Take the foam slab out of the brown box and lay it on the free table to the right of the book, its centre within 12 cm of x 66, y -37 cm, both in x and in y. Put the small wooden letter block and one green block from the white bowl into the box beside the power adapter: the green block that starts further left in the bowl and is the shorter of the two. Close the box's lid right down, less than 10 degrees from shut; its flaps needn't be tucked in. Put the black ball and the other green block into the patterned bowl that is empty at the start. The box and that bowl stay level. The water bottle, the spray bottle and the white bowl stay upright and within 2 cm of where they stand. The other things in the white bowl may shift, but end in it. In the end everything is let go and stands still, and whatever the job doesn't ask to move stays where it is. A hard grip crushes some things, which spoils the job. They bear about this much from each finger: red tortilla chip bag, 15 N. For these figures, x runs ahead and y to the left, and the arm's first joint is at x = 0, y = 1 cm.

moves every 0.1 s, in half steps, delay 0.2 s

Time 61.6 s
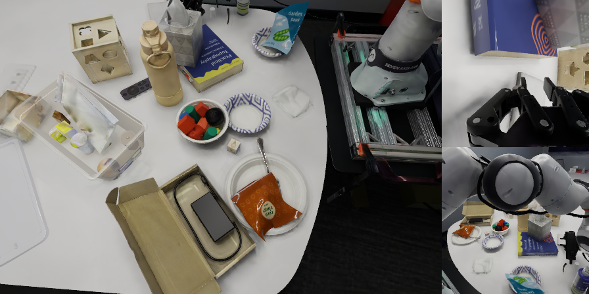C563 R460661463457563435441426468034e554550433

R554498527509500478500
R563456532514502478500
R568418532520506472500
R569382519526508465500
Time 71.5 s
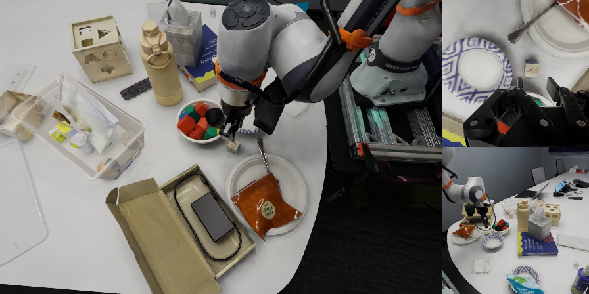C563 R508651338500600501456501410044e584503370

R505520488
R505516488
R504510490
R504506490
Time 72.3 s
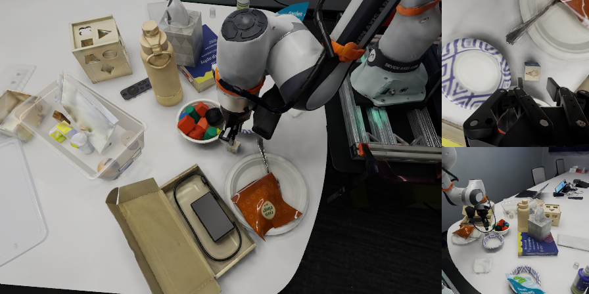C563 R508654338500600501456501410044e582505368

R505500497
hold
hold
R503500503
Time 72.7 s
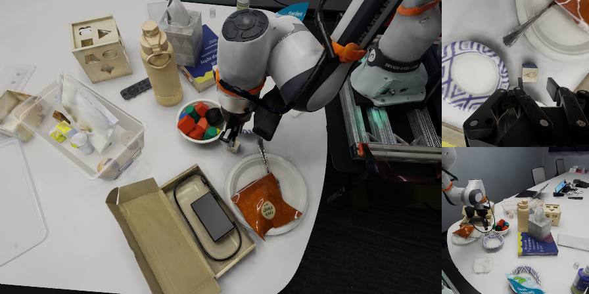C563 R509654336501600500455500411044e582505368

R503500503
hold
hold
hold
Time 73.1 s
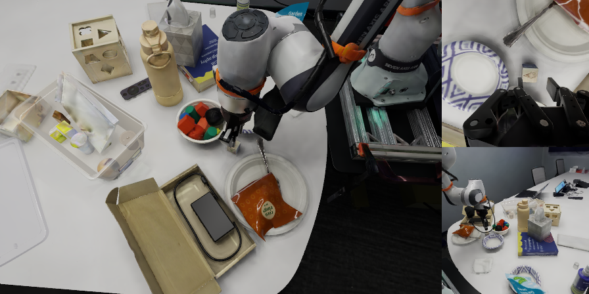C563 R509655336501600500456500410044e582505367

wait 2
R499516504
R496532507
R496544507
R496550504
R496546502
R494542497
R493534496
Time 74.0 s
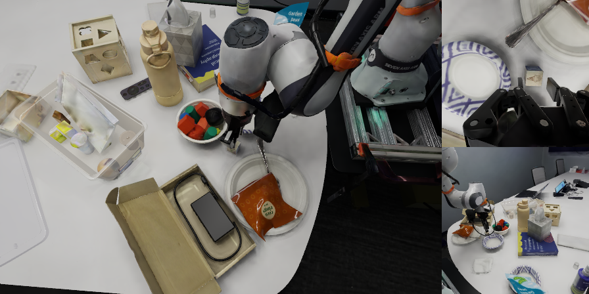C563 R509659338500600500456500410044e579507366

R491528495
R488522495
R488522495
R490524496
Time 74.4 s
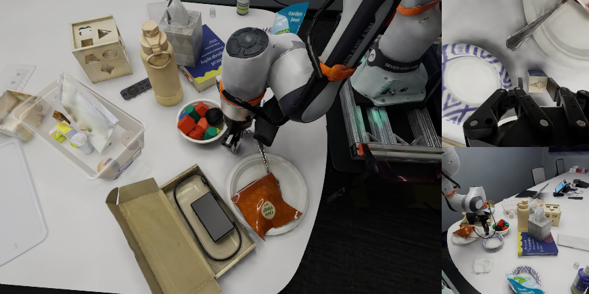C563 R510663338500600500456500410044e577509364

R491526498
R493526499
R490520496
R488512495
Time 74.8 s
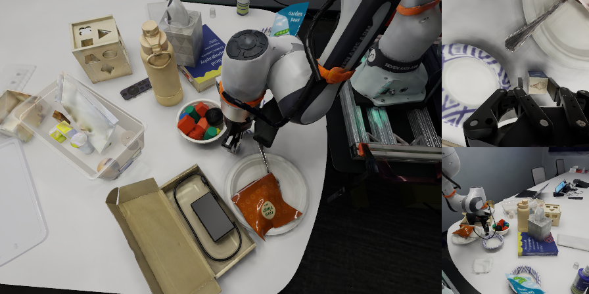C563 R510665338500600500456500410044e576509364

R488506495
R488504495500500500460
R488504495500500500460
R491504495500500500460
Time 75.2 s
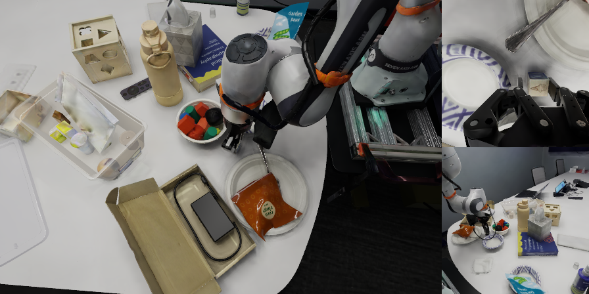C563 R510666338500600500456500410042e575510363

R494504497500500500469
R499506499500500500470
R501506501501500499470
R501506501
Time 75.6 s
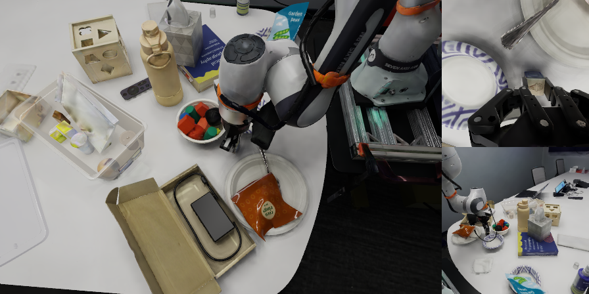C563 R509666337500600500456500410030e575511363

R501504501
R501504501
R503504503
R503484503
R503464503
R503432503
R504400504
R506388505
R510390507
R517418508
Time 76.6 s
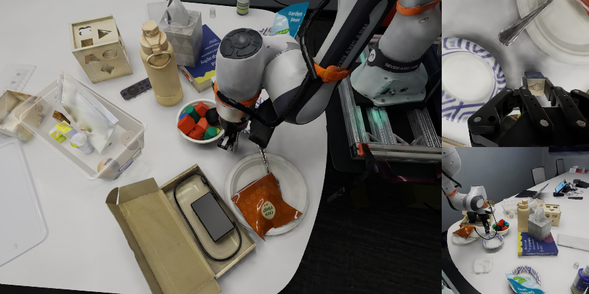C563 R507661336500600499456500410030e577509365

R522448509
R525470511
R523482513
R523482513
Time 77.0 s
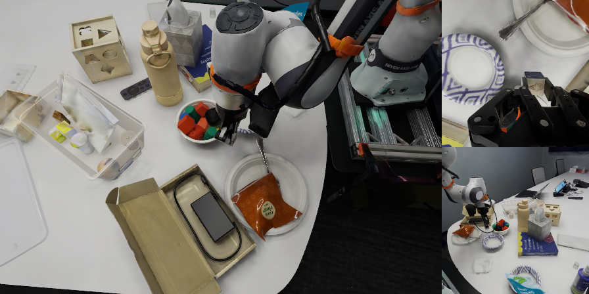C563 R506652336500600498457499410030e582504368

R519482512
R517480508
R514482505
R509488502
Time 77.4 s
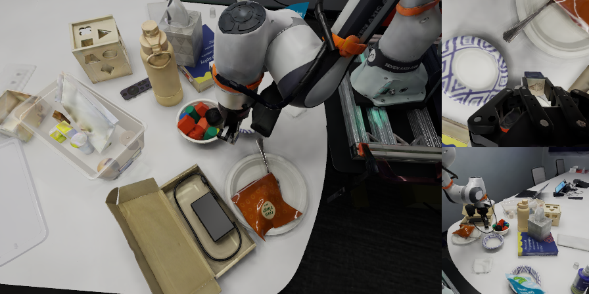C563 R507651337500600500456500410030e583504368

R503494503
hold
R497504500
R497506500
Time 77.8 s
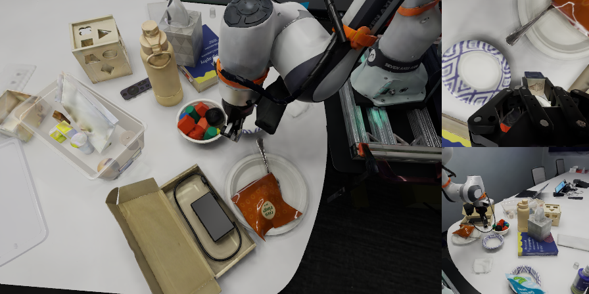C563 R509649337500600500456500410030e586502370

R496506499
R496506499
R496506499
R496506499
R496506499
R496504499
R494502497
R494500497
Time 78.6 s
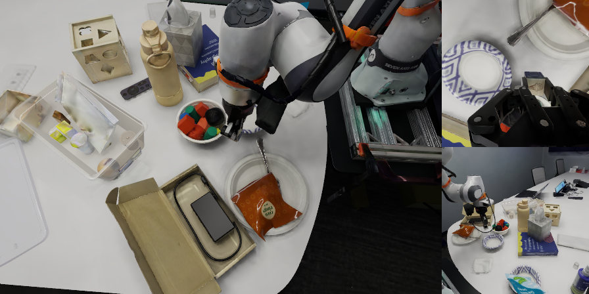C563 R509649338501600501456501410030e586502370

R493500496
R494500497
R497500497
hold
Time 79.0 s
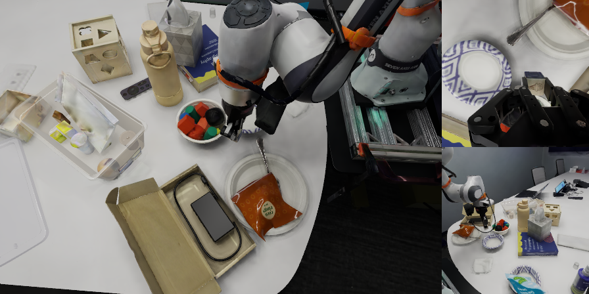C563 R509649338501600501456501410030e585502370

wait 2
R498500469499506501490
R497500441499512501490
R497500438500512500490
R497502422500514500490
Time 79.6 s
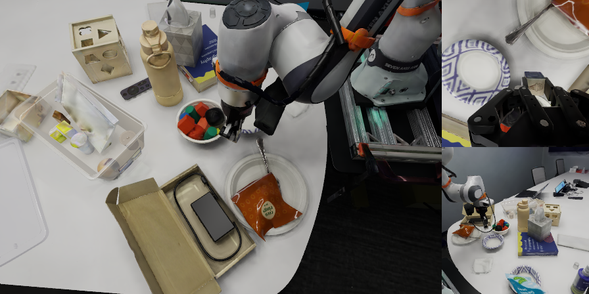C563 R508649336500600500455500411030e585502369

R497504417501518499490
R496504408500522497490
R499504432501516496490
R499504429501518496490
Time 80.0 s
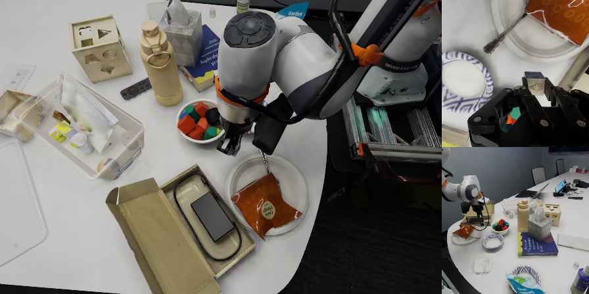C563 R508649325499600500450499414030e584504365

R497502425501520496490
R497502411501522496490
R499502429500516497490
R499502424500518497490
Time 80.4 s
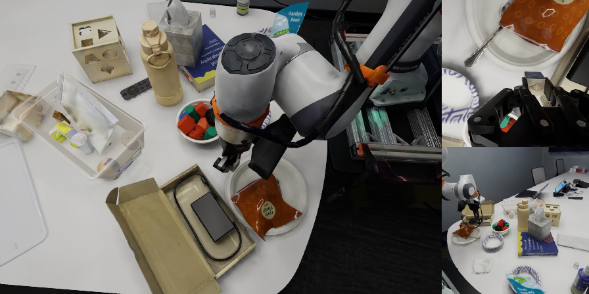C563 R507649314499600500443499418030e583507360

R498504421501520496490
R498502409501522496490
R499502429501518496490
R499504424501518496490
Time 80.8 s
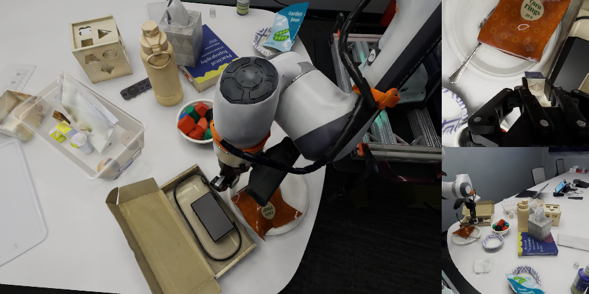C563 R506649303498600500437499422030e582510355

R498504421501520496490
R496502408501522496490
R497502428500518497490
R499504426500518497490
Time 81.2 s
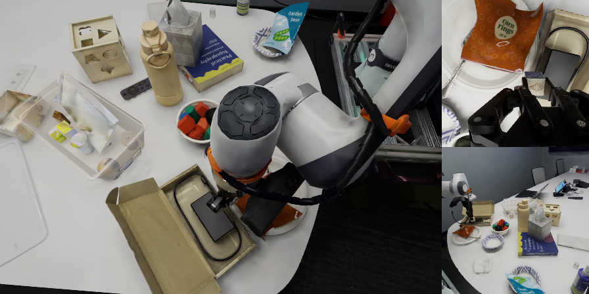C563 R505649291498600500432499427030e581513350

R499504432500518494490
R498504434500518494490
R498502436500516494490
R498502445500514497490
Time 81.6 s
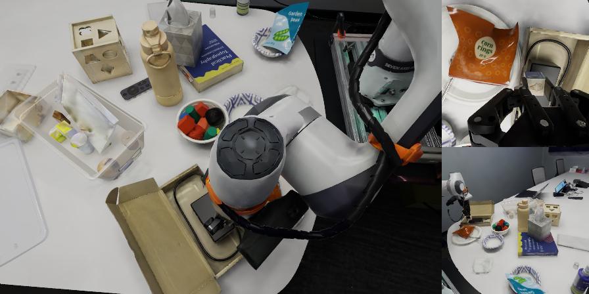C563 R505649281498600500427499432030e581517345

R500502455500514497490
R501502463501512496490
R501502472501512496490
R501500474501510496490
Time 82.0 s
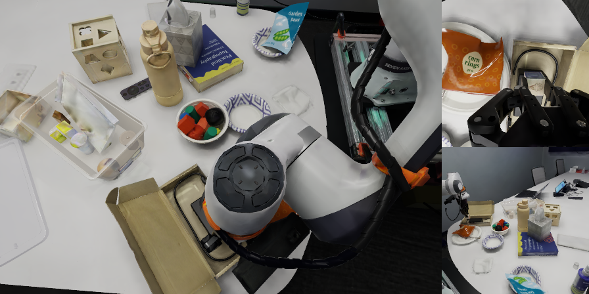C563 R504649273498600500424499435030e580521342

R500500476500510497490
R503500476500510497490
R504500477500510497490
R503500484501508496490
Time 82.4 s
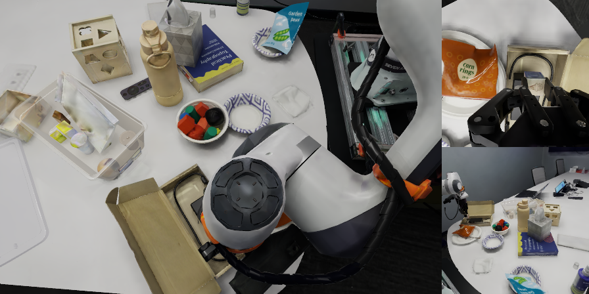C563 R504650270498600500422499437030e579523340

R504500490501506496490
R503498494501506496490
R504498496501506496490
R505498497498506496490
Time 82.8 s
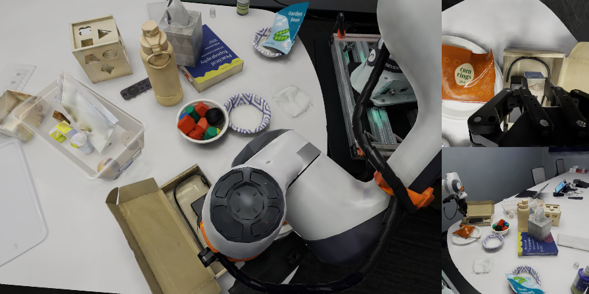C563 R504650267498600500421499438030e579524339

R507498498498504496490
R506498500
R504498498
R503498500
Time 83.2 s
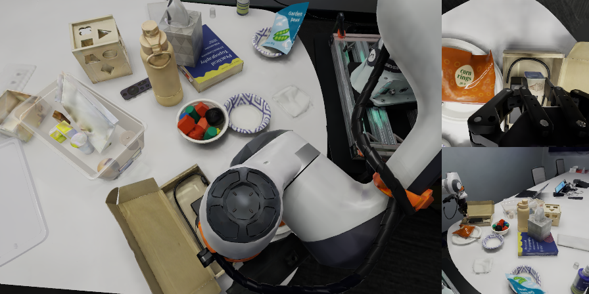C563 R504650267499600500420499440030e579524339

hold
hold
hold
R500528503
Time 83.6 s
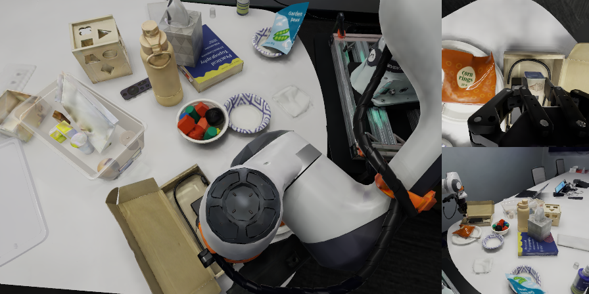C563 R504649267500600500420500440030e580525338

R500556506
R500570503
R496574499
R491562495
R490550491
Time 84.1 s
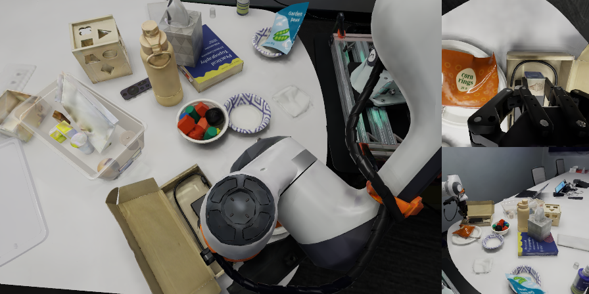C563 R506654268502600501419502441030e579526337

R489536488496498504490
R491526486496498504490
R491520486495498503490
R491518486495498503490
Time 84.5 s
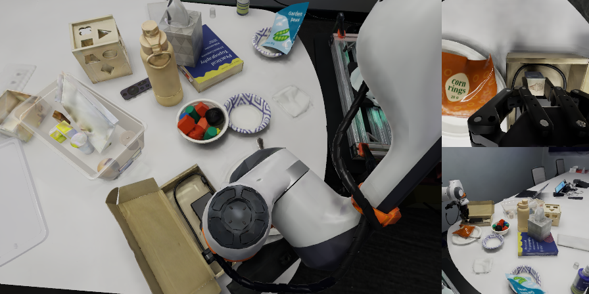C563 R506663269502600503420503441030e577531335

R492514488495498503490
R492512488495498503490
R491508489495498503490
R492508491495498503490
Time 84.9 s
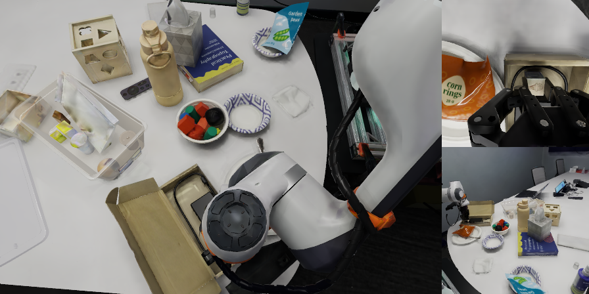C563 R505665269502600503419503441030e577533334

R492506491495498503514
R492504491495498503512
R495504493495498503512
R498504496496498502505
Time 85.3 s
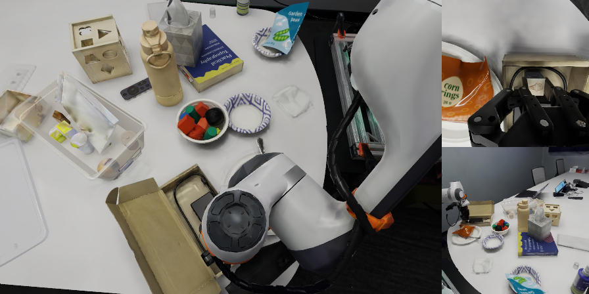C563 R505666268501600502420502441033e576533334

hold
hold
R503498503
R503498503
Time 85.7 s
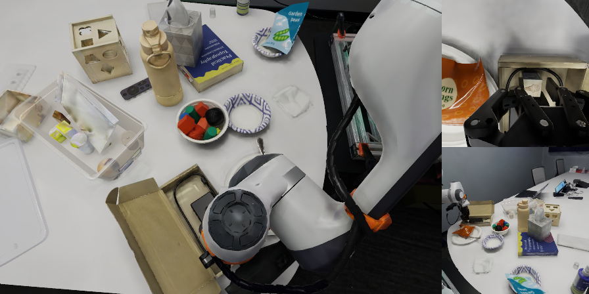C563 R504666267500600500420500440041e576534333

R503498503
R503498503
R503498503
R503466503
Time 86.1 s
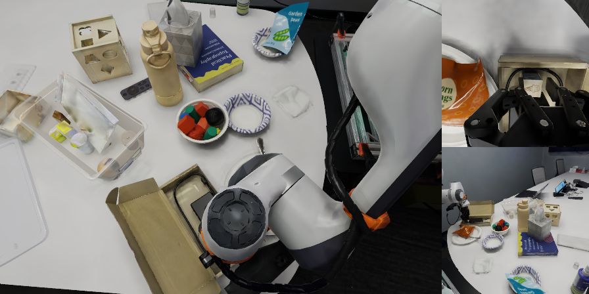C563 R504666267500600500420500440041e576533334

R503434503
R503394503501500499514
R506364508504500498514
R511368515505500497525
R511382521507500498515
R513426522508500500513
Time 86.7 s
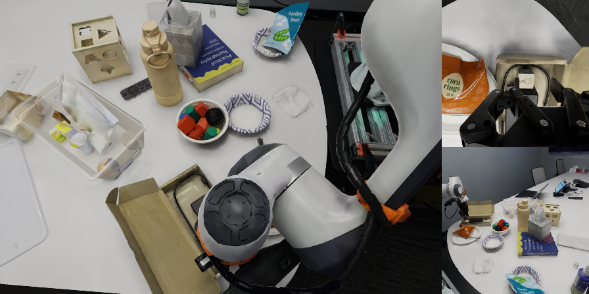C563 R503654265500600497420498440054e578528337

R511464523508500500505
R511490523510500501500
R508500524510500501500
R505498521510500501500
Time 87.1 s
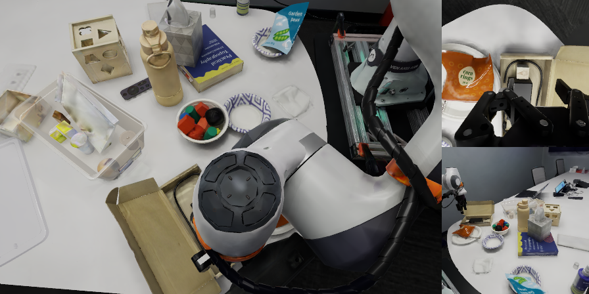C563 R504642265500600496420498440069e581522340

R501494517509500502500
R502492513507500501500
R503492508
R502494504
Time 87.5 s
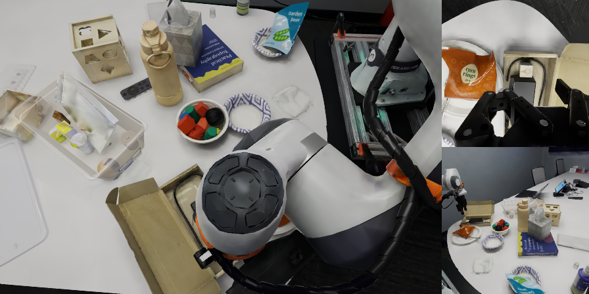C563 R504643267500600498420499440069e581522340

R500496503
hold
hold
hold
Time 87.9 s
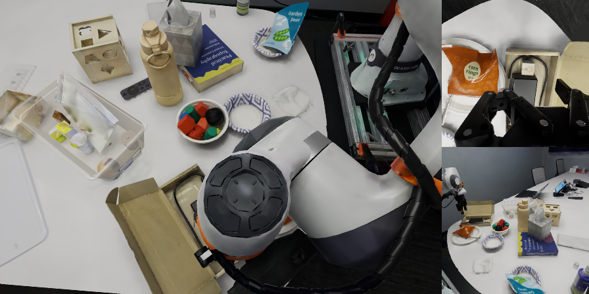C563 R504642268500600500420500440069e582521340

hold
R496502529501498499500
R492500557
R492500557
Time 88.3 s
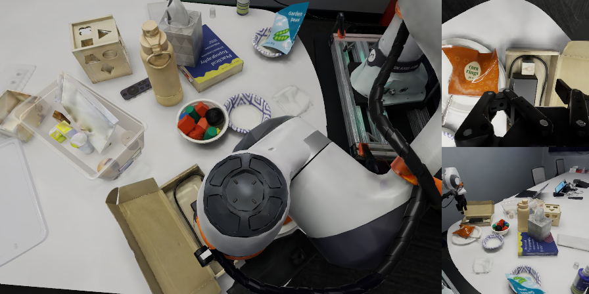C563 R504642268500600500420500440069e582521340

R491496570500494497500
R490494580500490497500
R489494590500488497500
R488494597498488496500
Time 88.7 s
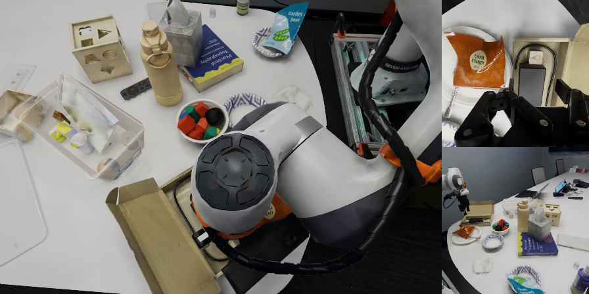C563 R503643275501600503419502441069e582519342

R488494597498488496500
R488494597497488497500
R488494594499488499500
R488494594499488499500
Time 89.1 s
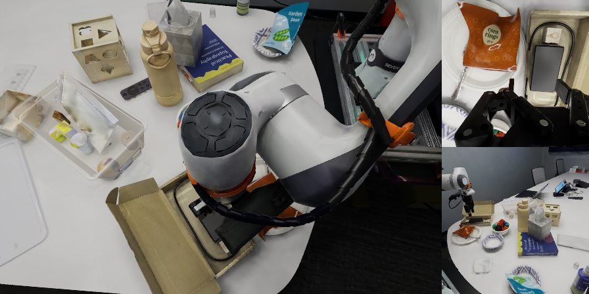C563 R502642289504600505421506439069e581515347

R487494590497488500500
R485496591497488500500
R485496591497488500500
R482496592497488500500
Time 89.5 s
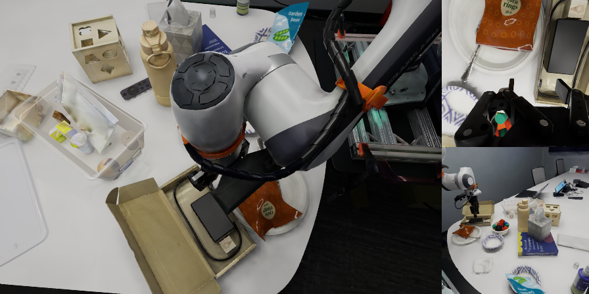C563 R500642306507599508423510437069e581511353

R482496592497488500500
R481496590497488500500
R481496590497488500500
R481496590497488500500
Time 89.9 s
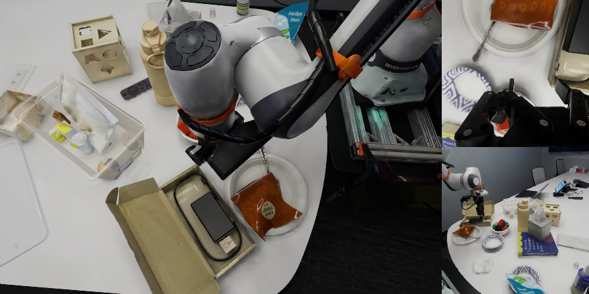C563 R498642321509599509425513435069e581509358

R481494590497488500500
R481494590497488500500
R481494585499488501500
R483494576499490501500
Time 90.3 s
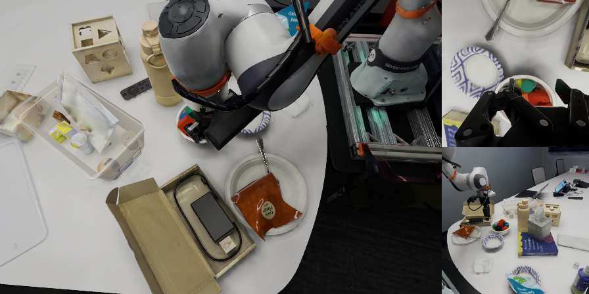C563 R497641336511599511427515434068e581507363

R484496563497490503500
R486496549496490502500
R485496538496490502500
R484496526497490503500
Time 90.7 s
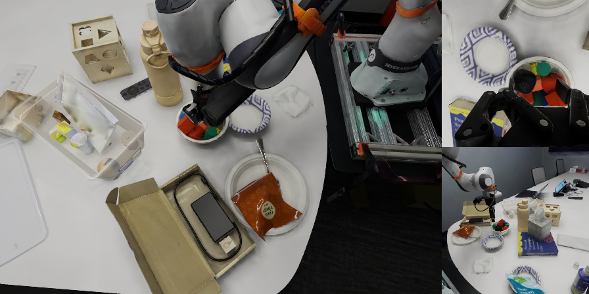C563 R495641347512599512428517433068e581506366

R485504519497492503500
R488508513497492503500
R488514511497492503500
R485516511496492504500
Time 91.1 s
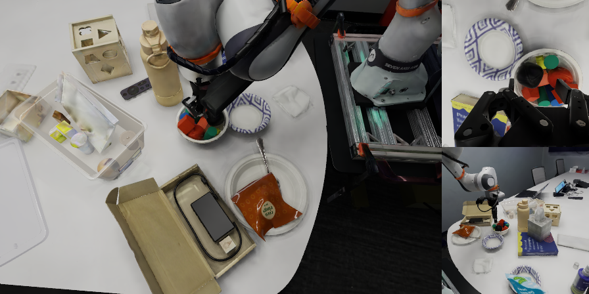C563 R495641352513598513429518432068e580506367

R482518511496492504500
R479520511496492504500
R479518508496494504500
R478516504496494504500
